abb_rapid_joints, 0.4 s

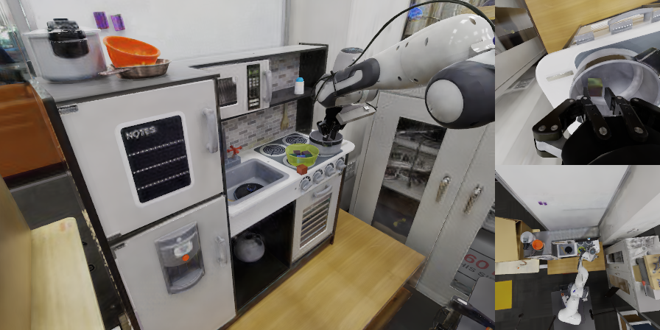R joints -21 59 -13 -57 10 132 -14, 748 -420 46, 24 -18 -95, 32 94 -10, 31. Camera 221 457 469, 67 -57 -48, -66 -75 -3
MoveAbsJ [-21.2,59.1,-13.3,-57.2,10.1,132.0,-14.3], vmax, fine, tool0;
g_MoveTo 31.2;

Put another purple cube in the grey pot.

MoveAbsJ [-21.9,52.5,-9.5,-62.7,10.1,130.2,-27.3], vmax, fine, tool0;
g_MoveTo 31.1;
